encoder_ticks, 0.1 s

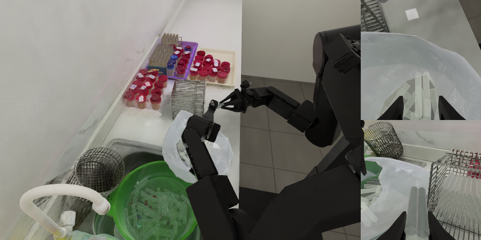R joints 18 1 -40 -108 -20 64 11, 297 -257 122, 88 47 -4, 47 -88 2, 21. L joints 46 -12 -61 86 54 -47 -66, 343 -97 118, -16 -59 -79, -96 28 -2, 34. Camera 338 452 749, 14 -67 -73, -98 -20 0
2252,2061,1598,816,1826,2780,2173,21,2568,1911,1350,3032,2665,1516,1300,34

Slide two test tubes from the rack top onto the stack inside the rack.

2262,1989,1519,803,1900,2720,2097,14,2544,1921,1345,2988,2613,1498,1341,34
